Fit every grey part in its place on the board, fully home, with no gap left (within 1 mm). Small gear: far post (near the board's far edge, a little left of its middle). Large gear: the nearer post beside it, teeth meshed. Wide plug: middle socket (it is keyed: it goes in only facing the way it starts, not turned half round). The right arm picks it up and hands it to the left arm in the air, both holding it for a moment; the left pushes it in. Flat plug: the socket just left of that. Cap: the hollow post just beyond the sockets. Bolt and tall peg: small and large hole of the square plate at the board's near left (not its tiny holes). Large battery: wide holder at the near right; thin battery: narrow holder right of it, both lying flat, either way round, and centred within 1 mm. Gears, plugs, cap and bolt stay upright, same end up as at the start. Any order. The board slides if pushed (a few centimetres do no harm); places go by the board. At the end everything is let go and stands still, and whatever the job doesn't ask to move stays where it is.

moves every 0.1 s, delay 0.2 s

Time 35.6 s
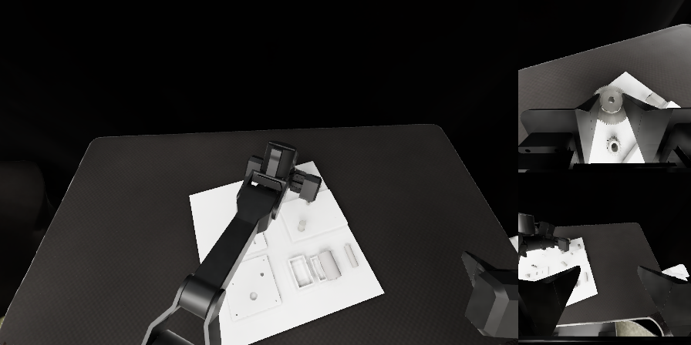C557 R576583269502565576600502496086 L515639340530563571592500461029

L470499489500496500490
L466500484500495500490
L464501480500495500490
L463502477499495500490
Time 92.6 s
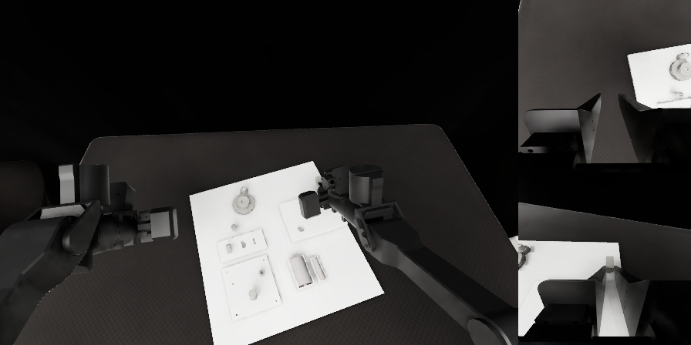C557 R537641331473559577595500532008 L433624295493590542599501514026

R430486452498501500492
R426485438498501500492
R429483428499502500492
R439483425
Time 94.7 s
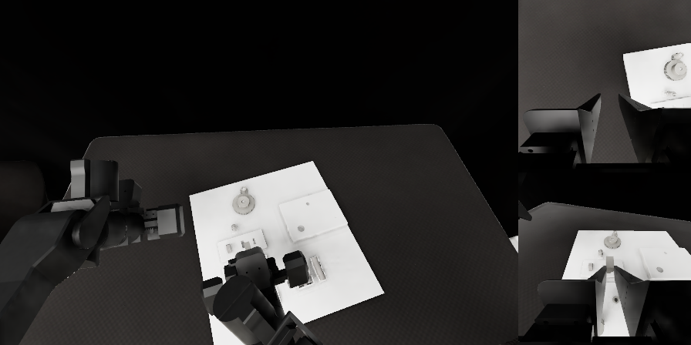C557 R491628282476558578596500530008 L439624296495592539599499515026

L581501493485494496500
L579501486486494498500
L570502481488495500500
L553502481490495502500
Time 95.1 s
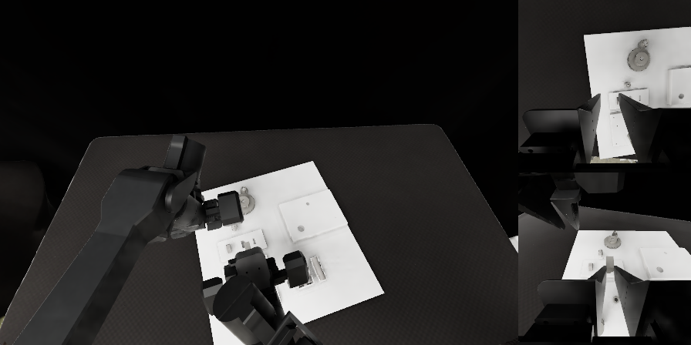C557 R491628282476558578595500530008 L470625295500598520597495523026

L532501486494497502500
L512500494498498501500
hold
hold
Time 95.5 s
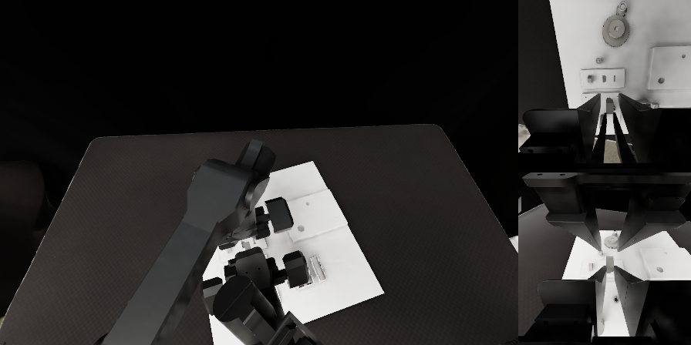C557 R491628282476558578595500530008 L488626289498600509596500529026

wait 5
L499502499
L501503498
L501504497499500500500
L501503497
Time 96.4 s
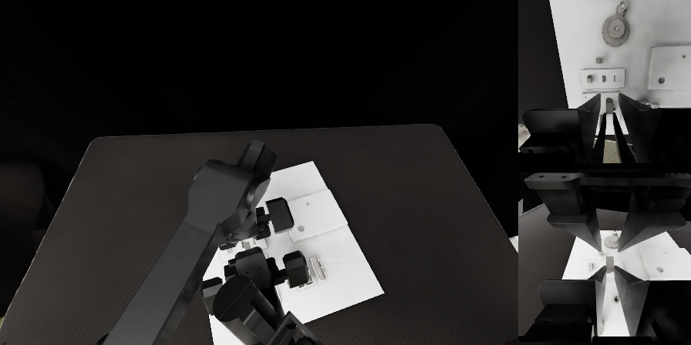C557 R491628282476558578595500530008 L488626289497600509596500529026

L501503497
L500504496
L501503496
L501502497
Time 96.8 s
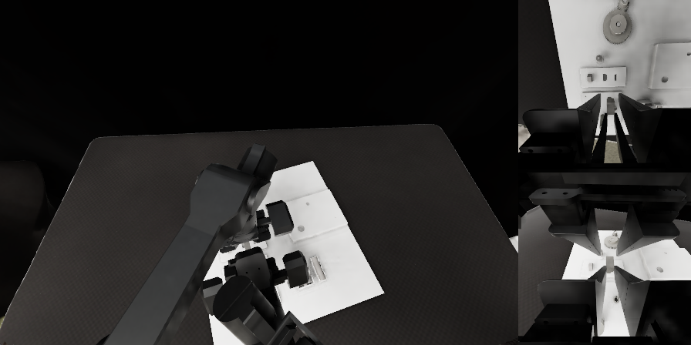C557 R491628282476558578595500530008 L488628288497600508596501529026

L501502498
L501502497
L500503497
L500502498500500499491
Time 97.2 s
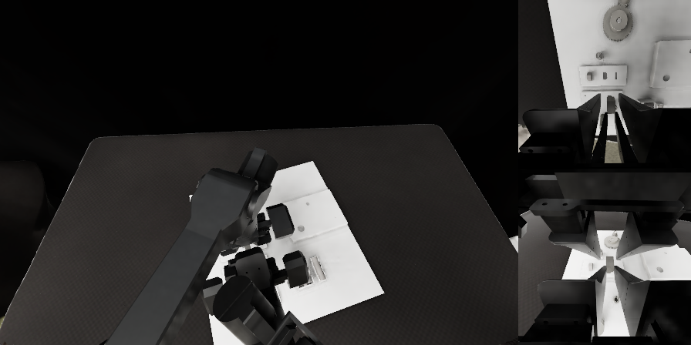C557 R491628282476558578595500530008 L488628287497600508596500529026

L500501498500500499491
L500500499500500500478
L500500499499500500485
L500500500500500500490
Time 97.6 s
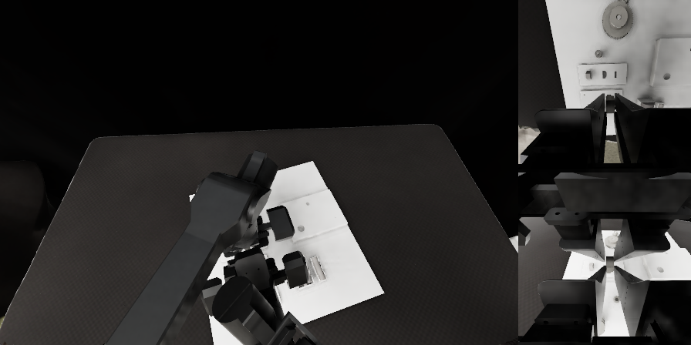C557 R490628281476558578595500530008 L489629286498600508596499529012

L501500500500500500491
L500500500500500500491
hold
hold
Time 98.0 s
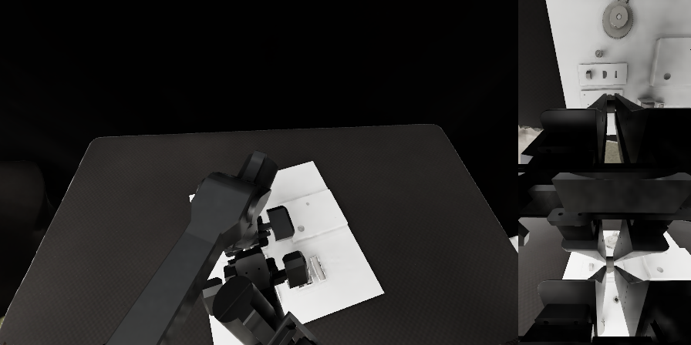C557 R491628282476558578595500530008 L489629286498600508596500529009

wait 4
R500500500500500501516
R500499500500500501516
R501500500500500500514
hold
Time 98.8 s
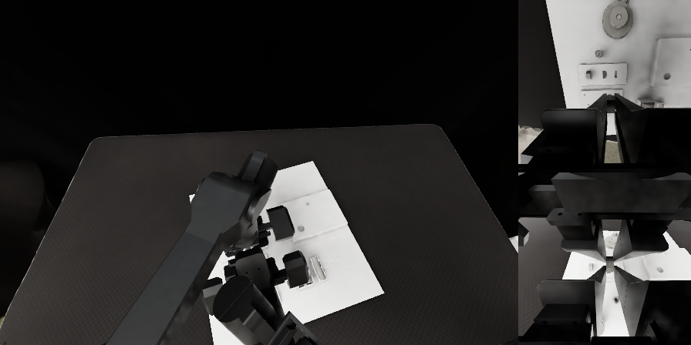C557 R491628282476558578596500530018 L489629286498600508596500529009

R501496496
R502492492
R503489490
R502492492
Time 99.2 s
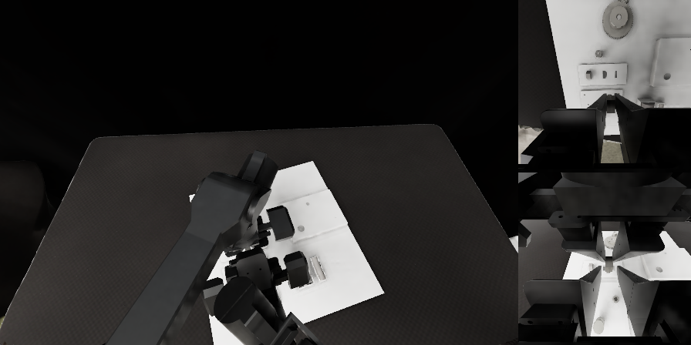C557 R491626281476558578595500530023 L489629286498600508596500529009

R501497496
hold
hold
hold
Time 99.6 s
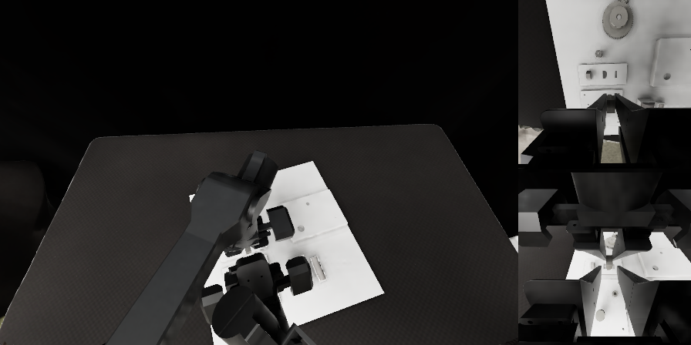C557 R491624278476558578595500530023 L489629286498600508596500529009

hold
R505498501
R519494502499502499500
R537489503498503499500
R553486500497504498500
R566485496496505498500
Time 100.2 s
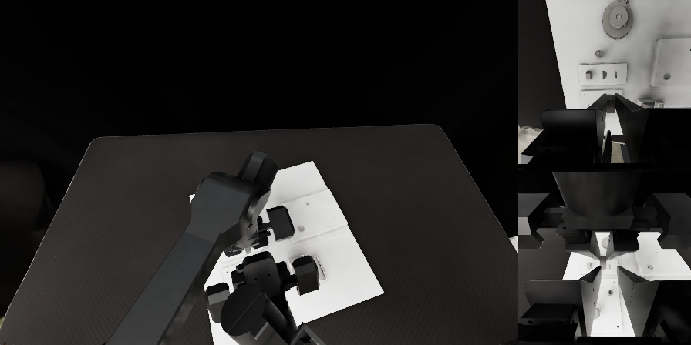C557 R497622279477559578596500528023 L489629286498600508596500529009

R574486489495505498500
R579488481495506498500
R578493474495506498500
R572498467495506499500
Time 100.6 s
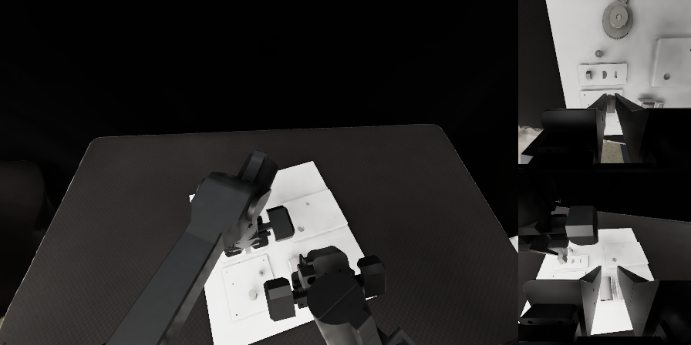C557 R524616277484563576598499521023 L489629286498600508596500529009

R565502463496506500500
R555506461496506500500
R544508463497505500500
R533509468497504500500
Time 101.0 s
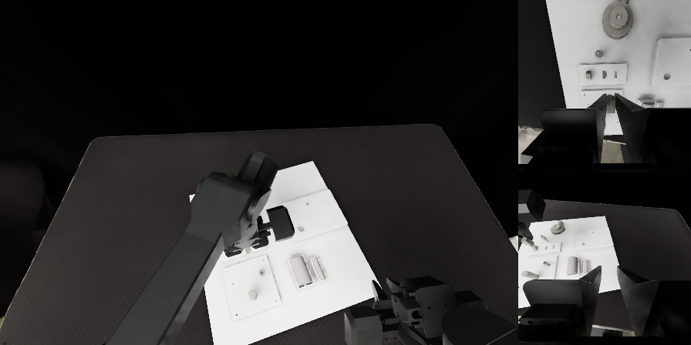C557 R552614264492568573599499512023 L489629286498600508596500529009

R522508476498503501500
R513506485
R505503494
hold
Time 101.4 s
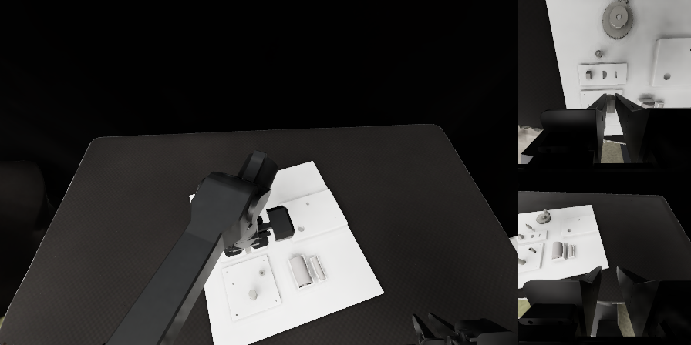C557 R564617253495570571600500506023 L489629286498600508596500529009

hold
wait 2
L495513508
L487538523500499501491
L483547526
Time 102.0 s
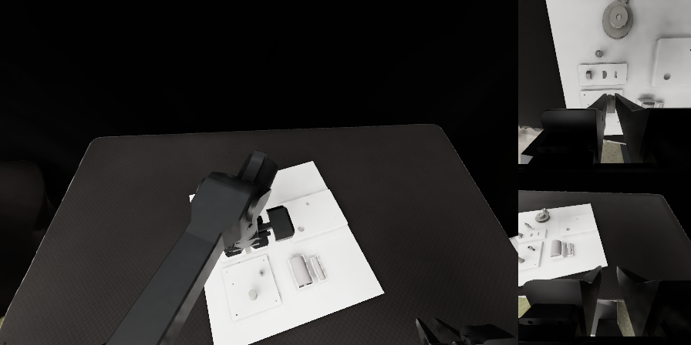C557 R565618252495570571600500506023 L489630286498600508596499529009

L490527515
L498506504
hold
hold
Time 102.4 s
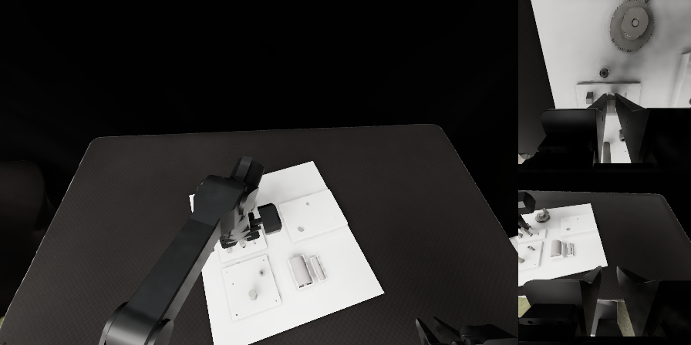C557 R565618252495570571600500506023 L484642293497600508596500530009

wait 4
L499502501500499500491
L498504501
L499505501
L500505500
L500504500
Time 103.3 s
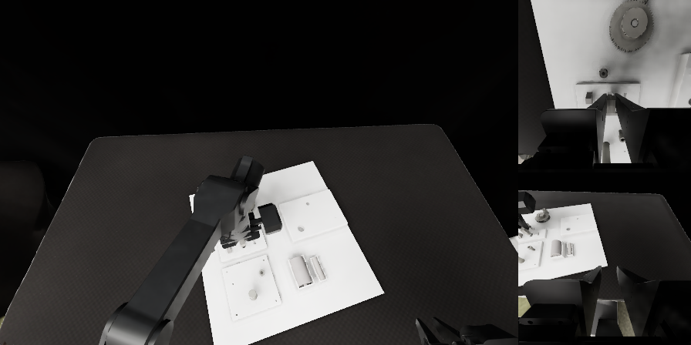C557 R565618252495570571600500506023 L484643294497600508595500530009

L500503500
L501501500
L502502499
L501502500
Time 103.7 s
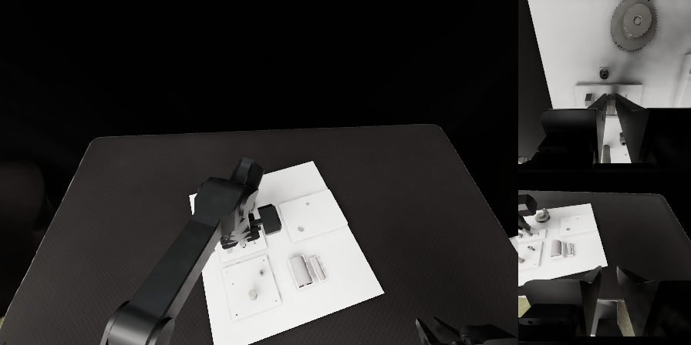C557 R565618252495570571600500506023 L484644294497600508595500530009

L498501501
L498500501
L500501499
L502502499
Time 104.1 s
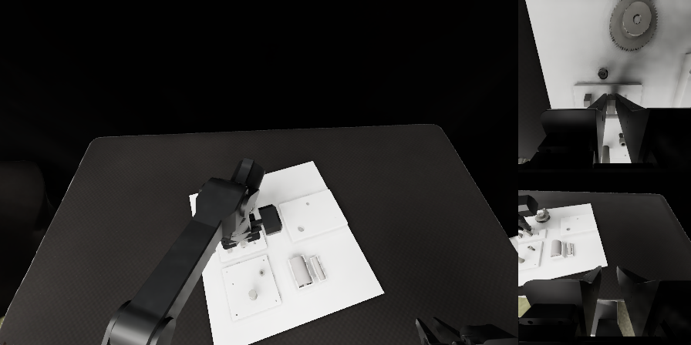C557 R565618252495570571600500506023 L484645294498600508595500530009

L502502499
L500502501
L499502502
L500502501
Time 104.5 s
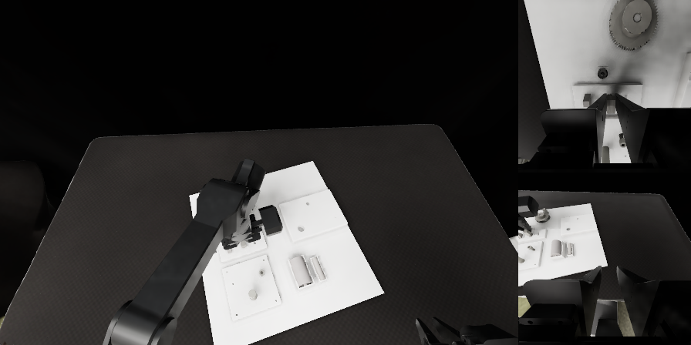C557 R565618252495570571600500506023 L484645294497600508595500530009

hold
hold
hold
hold
